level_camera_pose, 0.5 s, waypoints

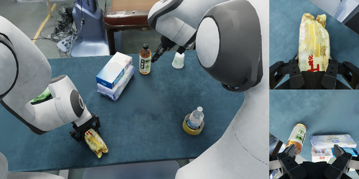R 99 581 676, -37 91 19, -47 0 -88, 85. L -209 775 337, 22 94 -26, -75 0 -66, 51. Camera 799, -1 78 62, 100 1 0
R525645419463591519453500412085 L448694334522594474425500434051

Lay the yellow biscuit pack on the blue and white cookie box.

R525645419463591520453500412085 L448676335522594474424500435051
